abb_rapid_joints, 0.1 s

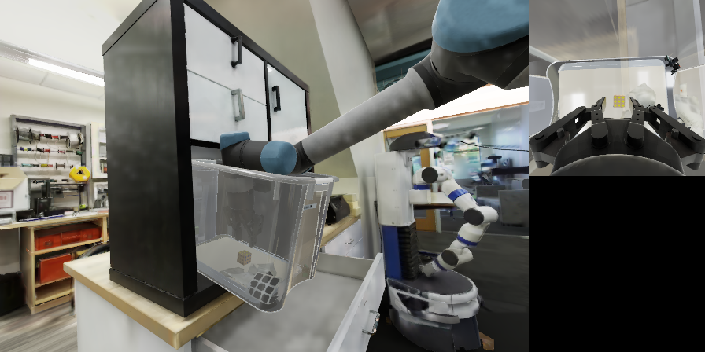R joints -182 -47 67 -122 -106 93, 804 38 128, 18 -28 -94, -97 9 -21, 46. Camera 398 527 281, 55 -83 4, -83 -55 -6
MoveAbsJ [-181.9,-46.9,67.2,-121.8,-106.2,93.1], vmax, fine, tool0;
g_MoveTo 46.5;

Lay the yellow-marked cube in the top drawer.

MoveAbsJ [-182.0,-45.4,67.1,-122.6,-106.0,93.1], vmax, fine, tool0;
g_MoveTo 46.8;
